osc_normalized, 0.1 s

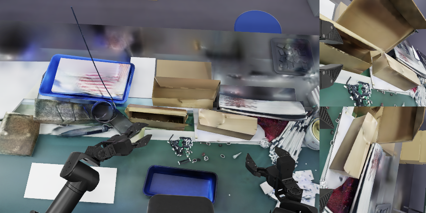R 377 -343 172, 79 21 -58, 28 -96 3, 108. L 446 108 124, 61 -64 -47, -77 -35 -53, 41. Camera 41 44 1284, 41 1 -91, 5 -100 1

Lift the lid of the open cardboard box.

[0.000, 0.000, 0.000, 0.000, 0.000, 0.000, -1.00, 0.026, -0.066, -0.024, 0.043, -0.028, -0.071, 0.44]
